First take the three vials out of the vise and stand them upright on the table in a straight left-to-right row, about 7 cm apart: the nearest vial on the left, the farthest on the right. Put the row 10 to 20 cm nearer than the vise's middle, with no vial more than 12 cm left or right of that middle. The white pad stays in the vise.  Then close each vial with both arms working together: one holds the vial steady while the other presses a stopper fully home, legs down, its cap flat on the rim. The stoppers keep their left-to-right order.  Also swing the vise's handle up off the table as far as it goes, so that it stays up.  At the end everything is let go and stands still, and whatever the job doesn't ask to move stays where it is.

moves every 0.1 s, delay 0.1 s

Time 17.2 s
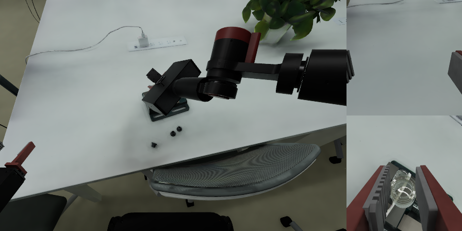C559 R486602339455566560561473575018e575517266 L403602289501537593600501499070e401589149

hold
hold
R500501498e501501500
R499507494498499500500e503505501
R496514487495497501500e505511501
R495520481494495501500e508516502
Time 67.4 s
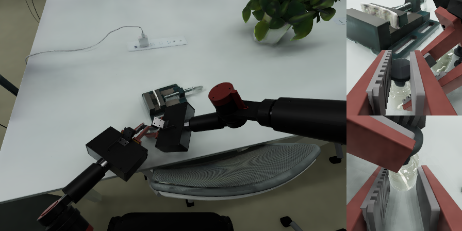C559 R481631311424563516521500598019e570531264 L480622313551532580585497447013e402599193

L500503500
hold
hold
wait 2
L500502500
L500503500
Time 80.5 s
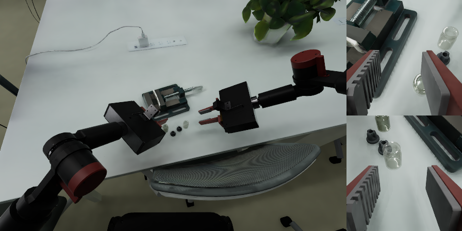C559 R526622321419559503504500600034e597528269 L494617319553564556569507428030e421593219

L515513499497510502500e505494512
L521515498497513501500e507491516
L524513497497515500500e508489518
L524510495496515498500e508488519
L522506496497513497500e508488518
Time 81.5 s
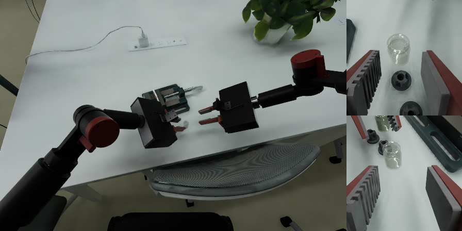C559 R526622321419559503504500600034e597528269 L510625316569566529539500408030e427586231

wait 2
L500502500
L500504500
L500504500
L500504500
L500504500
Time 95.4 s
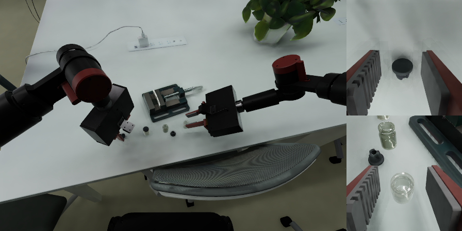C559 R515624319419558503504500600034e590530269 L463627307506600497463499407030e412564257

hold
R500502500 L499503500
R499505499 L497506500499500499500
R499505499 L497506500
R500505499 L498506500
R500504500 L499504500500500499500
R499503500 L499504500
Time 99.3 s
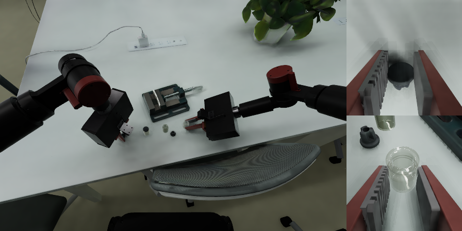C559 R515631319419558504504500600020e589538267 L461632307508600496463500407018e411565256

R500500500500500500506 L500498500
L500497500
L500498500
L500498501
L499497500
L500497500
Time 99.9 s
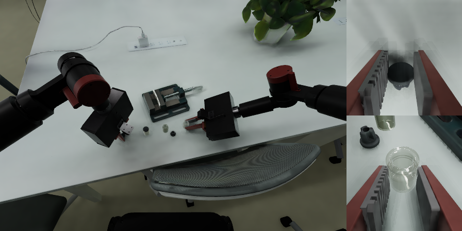C559 R515631319419558504504500600019e589538267 L462631307508600497462500407018e411565256

L500498500
L500498500
L500497500
L500497500
L500497500
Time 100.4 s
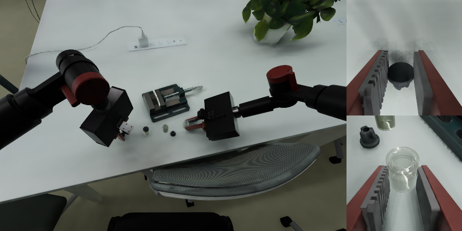C559 R515631319419558504504500600019e589538267 L462630307508600497462500407018e411565256

hold
hold
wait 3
L519491499499498491490e501502498
L559466497497494472490e504508494
L579441499496491459490e507512490
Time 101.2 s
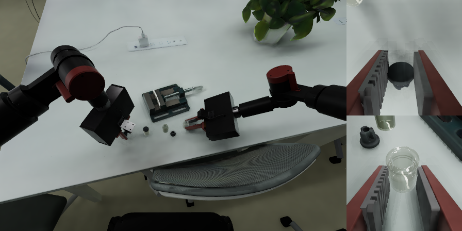C559 R515631319419558504504500600019e589538267 L469625307520598496465503406018e411565256

L560444502497493467490e506510492
L523475501499496486490e502505496
L504496499
hold
hold
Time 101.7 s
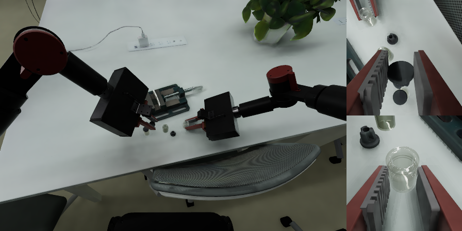C559 R515631319419558504504500600019e589538267 L489609307554584496476511404018e413569253

hold
L504501500500500498490e501502499
L517503501499498492490e505508493
L532505501499495485490e509515486
L542506502498492480490e513521479
L544507506497488477490e516524474
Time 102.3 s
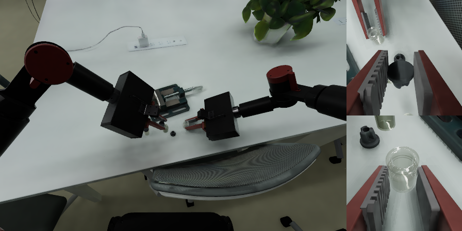C559 R515631319419558504504500600019e589538267 L498610308567574499484514402018e416573248

L541508509497485476490e518525470
L533509513496482477490e519524467
L523512516495480479490e518521466
L513515516496480482490e517518467
L505517513496481486490e515515470
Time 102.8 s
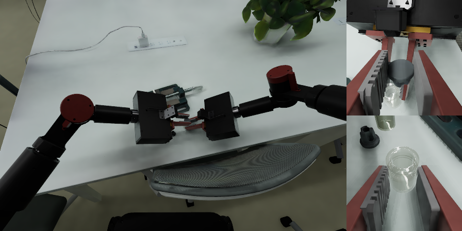C559 R515631319419558504504500600019e589538267 L515615316589541522520508402018e425585233

L500516509496485491490e511510477
L498510506497491495490e507505487
L499504502499497498490e503502495
hold
hold
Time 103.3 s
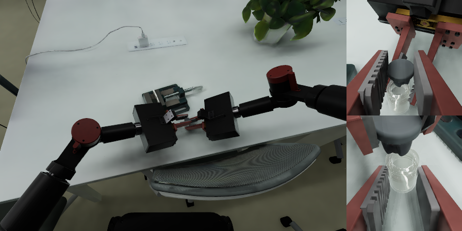C559 R515631319419558504504500600019e589538267 L516620319588532536538499408018e429589224

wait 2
L501501501
L501502502
L500502502
L499503501
L499502500
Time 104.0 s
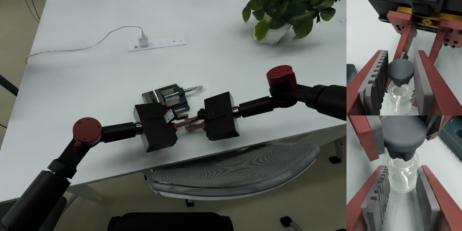C559 R515631319419558504504500600019e589538267 L516621319588532536538500408018e429589225

hold
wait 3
L500502500
L499503500
L499503500
L500504500
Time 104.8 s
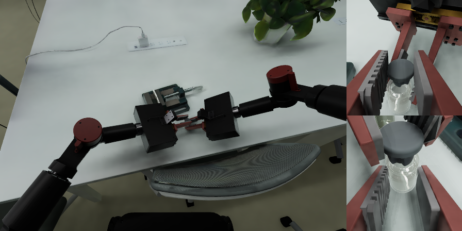C559 R515631319419558504504500600019e589538267 L516622319588531536538499408018e429589225

L500502500
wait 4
L500499500
L500497499
L499498500
L499499501
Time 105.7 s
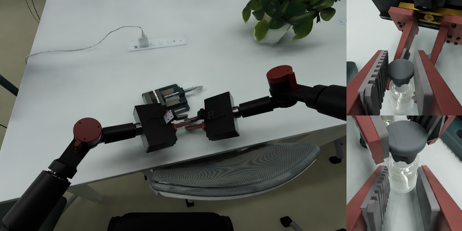C559 R515631319419558504504500600019e589538267 L516622320588531537539500408018e429589225

L499501501
L500503500
L500503500
hold
hold
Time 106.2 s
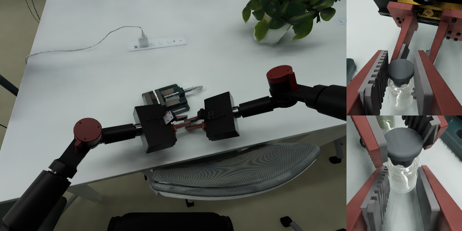C559 R515631319419558504504500600019e589538267 L515623320588531536538499408018e429589225

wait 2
L500501500
L500503499
L500503500
L500503500
L500504500
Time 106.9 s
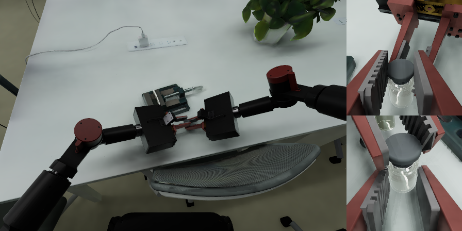C559 R515631319419558504504500600019e589538267 L515624320588531536538500408018e429588225

L500504500
L500505500
L500504500
L500503499
L499502499
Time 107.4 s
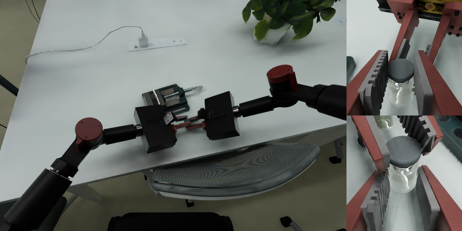C559 R515631319419559504504499600019e589538267 L516625320588530537538500408018e429588226

hold
L499502500
L500502500
hold
L499502499
L499502499
L500502500
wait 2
L499502499
L499502499
L500504499
L500505500
L499504500
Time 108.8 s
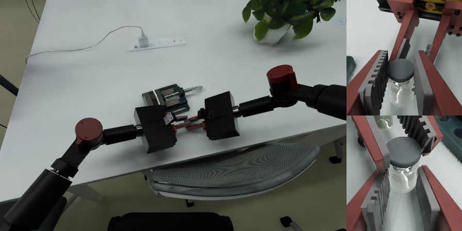C559 R515631319419559504504499600019e589538267 L516625320588530537539499408018e429588226

L499503499
L500503499
L499503499
L499503499
L499503499
L499503500
L499503500
L499503499
L500503499
L500503499
L499503499
L499503499
L500501499500500501514
L501499498500500501506
L501495498
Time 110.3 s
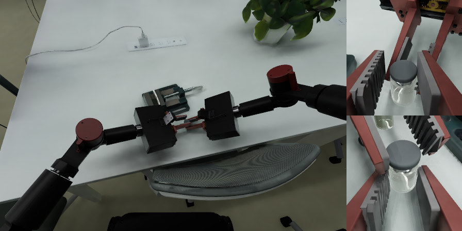C559 R515631319419559504504499600019e589538267 L515625320588530537539500408025e429588226

L500491499
L500489500
L500489500
L500495499
hold
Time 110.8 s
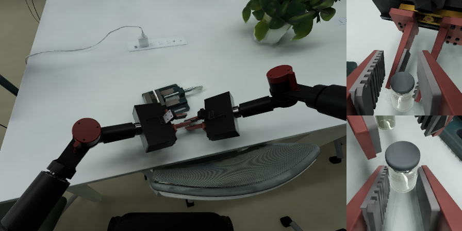C559 R515631319419559503504499600019e589538267 L515621320587532537539500408024e429589224

hold
hold
hold
R500500500500500500515
R500500500500500500515 L500499500
R501497501500500500508 L500498500
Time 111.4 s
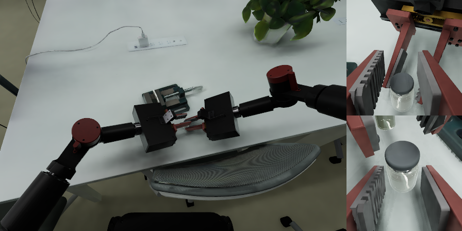C559 R515631319419559503504499600030e589538267 L515621320587532537539500408024e429589224

R501495501 L500498500
R501496501 L500498500
R501496501 L499498500
R501496501 L499498500
R501496500 L499499500
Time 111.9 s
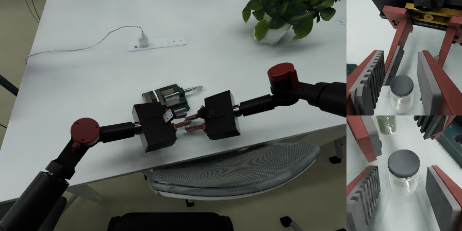C559 R515629319419559503503500600034e589536268 L515620320588532537539500408024e429589224

R500496500 L499499500
R500496501 L499499500
R501496500 L499499499
R501497500 L499499499
hold
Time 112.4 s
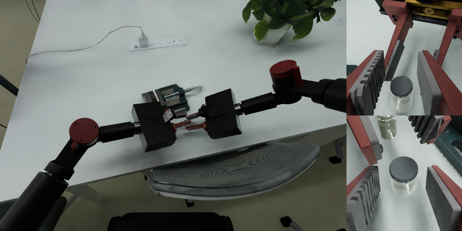C559 R515628319419559503504500600034e590533268 L515620319588531537539500408024e429589224

R500498500 L499500500
R501497500 L499499500
R501498500
R501498500 L499499500
R501497500
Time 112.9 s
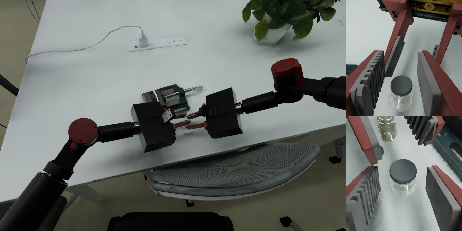C559 R515626319419559503504500600034e590532268 L515619319588531537539500408024e429589224

R501497501 L499499500
R501498500 L499499499
R501498500 L499499499
R501497500 L499499500
R500498500 L499499500
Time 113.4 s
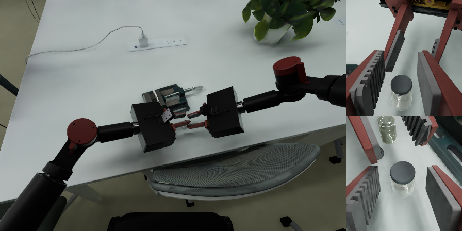C559 R516625319419559503504500600034e591530269 L514619319588531537539500408024e429590223

hold
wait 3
R513494504500499497500e504489502
R538482510500499491500e512468504
R543479512500500490500e513463504
R522488507500501495500e507481501
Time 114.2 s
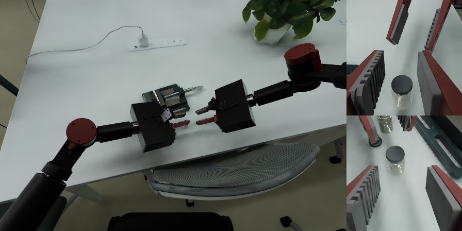C559 R526620322424565503503500600034e593524270 L514619319588531537539500408024e428590223

R505497501
hold
hold
hold
L500497500500500500506
L501495500500500500506
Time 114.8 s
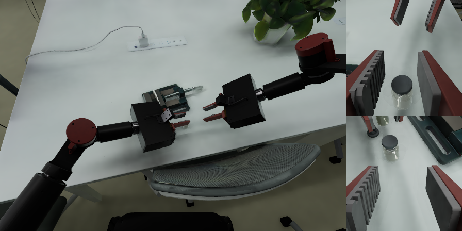C559 R529618322426567503503500600034e595519270 L514618319588531537539500408025e428590223

L501497500
hold
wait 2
L505499497500505502500e499496508
L515497488499515509500e496486529
L515498482499523519500e493473547
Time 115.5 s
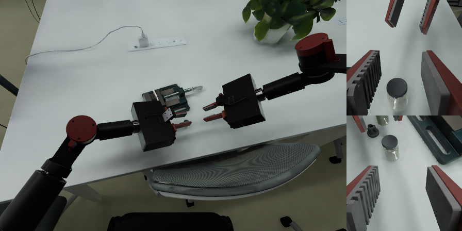C559 R529618322426567503504500600034e595519270 L516618317589535530532500405029e428587227

L500500485499526526500e493462556
L482503492499521527500e494460550
L480500499500512519500e495471531
L491499502500504507500e498488512
L498499502
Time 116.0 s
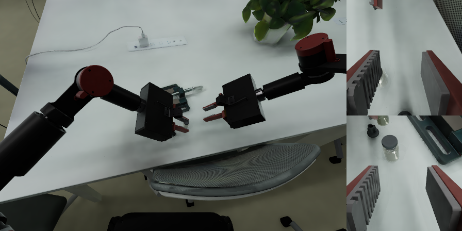C559 R529618322426567503504500600034e595519270 L513618312574567500498503400029e425572248

hold
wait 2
L498506498500502505500e502494505
L488517496500507518500e508478517
L475522499500509526500e512465524
L474515504500506521500e509470519
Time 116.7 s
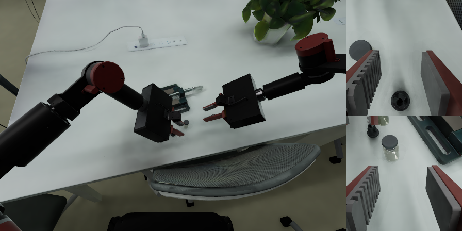C559 R529618322426567503504500600034e595519270 L509624310561579495491501400029e427567252

L487504505501502510500e504485509
L498499502
hold
hold
hold
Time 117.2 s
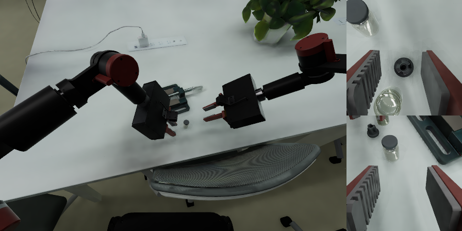C559 R529618322426567503504500600034e595519270 L504626312549587494488500401029e429560257

L500502500
L501504499
L501504499
L501504499
L501504499
L501504499
L501504499
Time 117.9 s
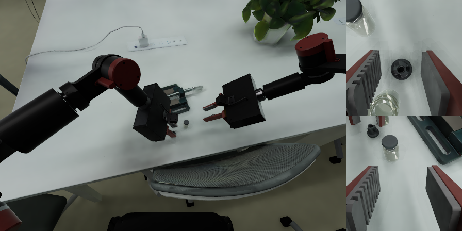C559 R529618322426567503504500600034e595519270 L504628311549587494488500401029e429561256

L501504500
L500504500
L500503500
L500504500
L500504500
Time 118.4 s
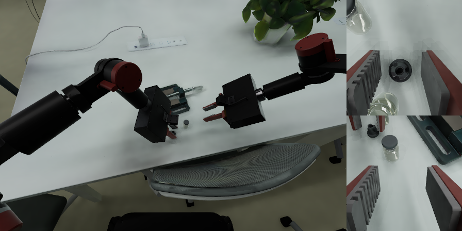C559 R529618322426567503504500600034e595519270 L504630311549587494488500401029e430561256

L501502500
hold
hold
hold
hold
L500500500500500500476
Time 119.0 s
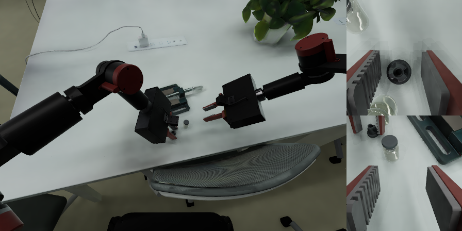C559 R529618322426567503504500600034e595519270 L505631311549587494488500401029e430561256

L500500500500500500476
L500500500500500500485
hold
hold
hold
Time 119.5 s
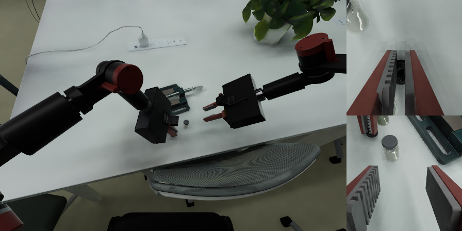C559 R529618322426567503504500600034e595519270 L505631311549587494488500401006e430561256

hold
L499494500500500500506
L499488501
L499492501
L499498500488480501500
L500500500476459503500
L500500500474455503500
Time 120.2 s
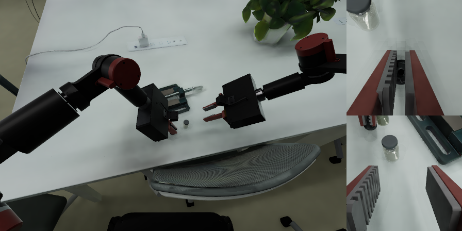C559 R529618322426567503504500600034e595519270 L504628311549587494510487401006e430561256

L500500500475455503500
L500501500474456504500
L501500499474456503500
L500499500475455503500
L500500499474455503500
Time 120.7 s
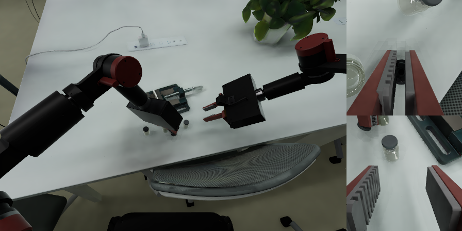C559 R529618322426567503504500600034e595519270 L504628311549587494579452462006e434562254

L500500499474456503500
L500500500474456504500
L501500500486476502500
L501499500498495500500
hold
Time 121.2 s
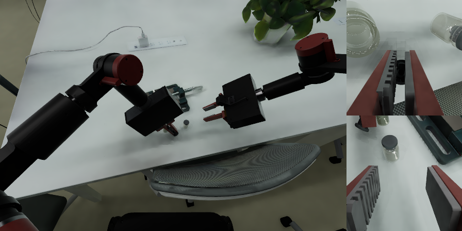C559 R529618322426567503504500600034e595519270 L504628311549587493582456536006e438562252

hold
hold
L496495500497497499500e498500501
L486483499491490498500e490503502
L474470498485483496500e483506502
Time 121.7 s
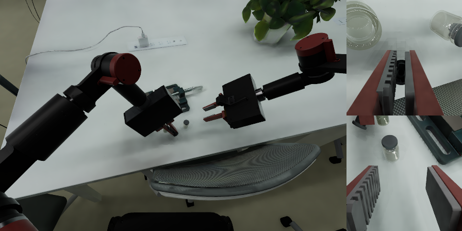C559 R529618322426567503504500600034e595519270 L503626310551586492580457542006e437563252

L466463498483481495500e480507502
L466467497485484496500e481506502
L477478497490490498500e487504501
L490492499497496500500e494502500
L498499500
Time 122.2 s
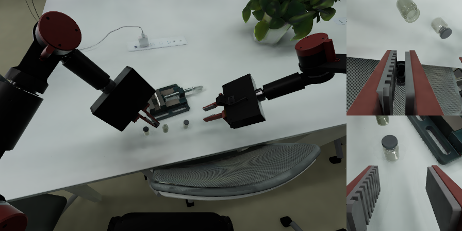C559 R529618322426567503504500600034e595519270 L489611309558580487562466570006e428565252

hold
hold
hold
L482513500491491497500e487507498
L441540498473470492500e459522490
L411553497462456488500e440531480
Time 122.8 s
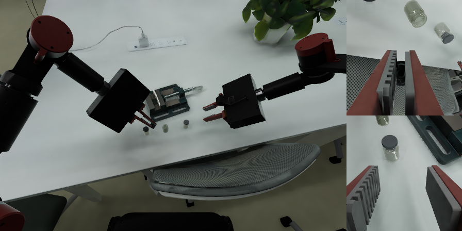C559 R529618322426567503504500600034e595519270 L482615309564576486550473582006e424568251

L422540497470464491500e450523481
L464516499488485497500e477509491
L494503500499497499500
hold
hold
